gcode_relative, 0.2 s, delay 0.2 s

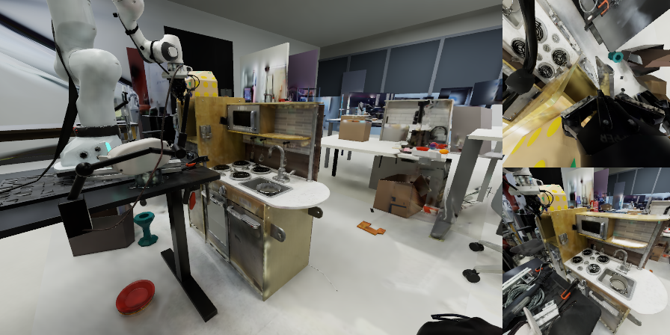R 442 311 419, 12 12 -99, -82 58 -3, 1. Camera -49 -955 404, 60 74 -29, 78 -63 0

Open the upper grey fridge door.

G91 G1 X-16.2 Y20.9 Z0.6 A-0.3 B0.2 C3.7 S0.1
